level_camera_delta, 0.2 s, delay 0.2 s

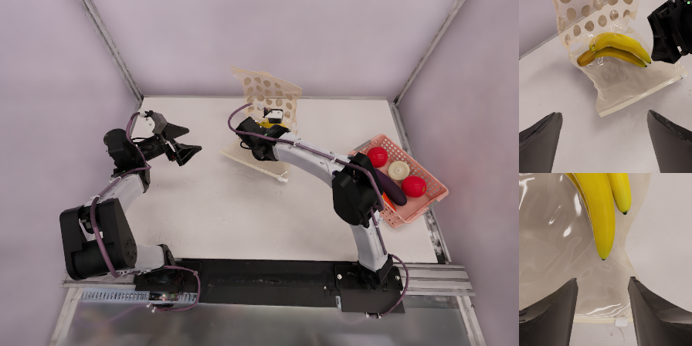R 52 733 509, 26 68 68, 96 -17 -20, 47. L -215 622 487, 81 1 58, 58 -1 -81, 80. Camera 838, 0 87 50, 100 1 0

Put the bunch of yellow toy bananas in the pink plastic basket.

R494488511508504501499 L500500500500500500501
